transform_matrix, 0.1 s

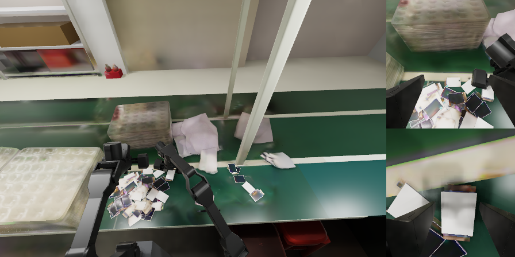R 414 82 26, 9 7 -99, -20 -98 -9, 58. L 352 232 279, 76 4 -65, 3 -100 -2, 86. Camera -62 -54 881, 70 -1 -71, -4 -100 -2
right matrix: 0.976 -0.197 0.092 0.414 -0.204 -0.976 0.070 0.082 0.076 -0.087 -0.993 0.026; gripper: 0.058
left matrix: 0.652 0.034 0.758 0.352 0.006 -0.999 0.041 0.232 0.759 -0.022 -0.651 0.279; gripper: 0.086

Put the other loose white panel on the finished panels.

right matrix: 0.976 -0.198 0.090 0.414 -0.204 -0.976 0.069 0.083 0.074 -0.086 -0.994 0.037
left matrix: 0.651 0.035 0.758 0.352 0.006 -0.999 0.040 0.232 0.759 -0.022 -0.650 0.279
